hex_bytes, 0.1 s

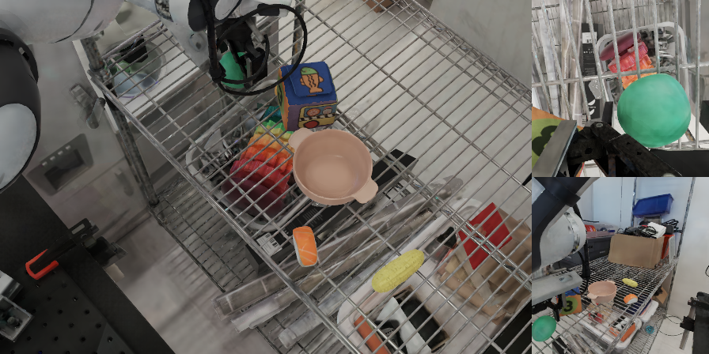R -50 818 599, 0 100 0, -59 0 81, 80. Camera 852, 0 90 44, 100 0 0

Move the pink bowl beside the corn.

83D7E57B5800800800176
